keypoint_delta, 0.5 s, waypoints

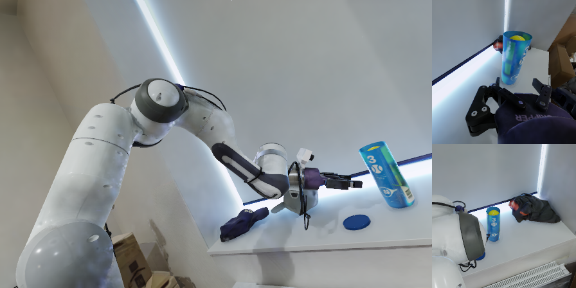R 361 290 698, 85 47 -23, -24 -3 -97, 87. Camera 410, 2 -3 100, 89 45 0

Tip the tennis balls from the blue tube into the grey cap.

R511527512531424480510430477
